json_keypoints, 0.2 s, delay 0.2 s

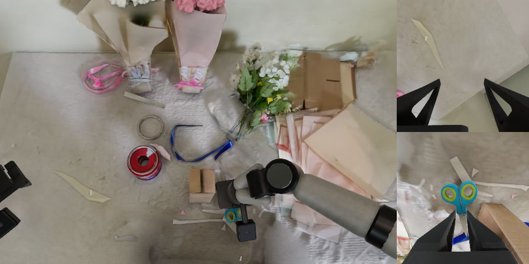R 342 -120 49, -1 4 -100, -11 99 4, 23. L 352 421 136, 0 1 -100, -67 75 1, 88. Camera 265 -4 764, 35 -4 -93, -3 -100 3
{"right": {"points": [342.8, -124.4, 168.7, 343.9, -141.3, 47.9, 339.1, -98.3, 49.6]}, "left": {"points": [352.5, 419.5, 256.4, 316.3, 461.0, 136.8, 388.4, 380.0, 136.0]}}

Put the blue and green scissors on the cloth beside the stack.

{"right": {"points": [344.4, -124.7, 170.7, 344.4, -131.3, 50.4, 342.1, -111.4, 51.0]}, "left": {"points": [352.6, 419.5, 256.3, 315.9, 461.4, 136.7, 388.8, 379.6, 135.9]}}
